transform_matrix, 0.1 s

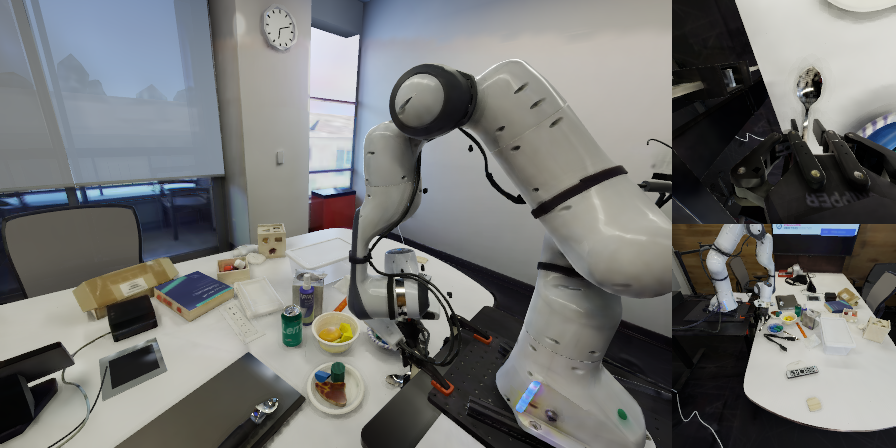R 266 -7 40, -19 -6 -98, 94 -29 -17, 28. Camera -1 556 657, 68 -65 -34, -68 -73 4
matrix: 0.273 0.942 -0.193 0.266 0.956 -0.289 -0.059 -0.007 -0.111 -0.168 -0.979 0.040; gripper: 0.028

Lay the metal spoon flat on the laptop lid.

matrix: 0.274 0.941 -0.198 0.265 0.955 -0.290 -0.057 -0.008 -0.111 -0.174 -0.979 0.018
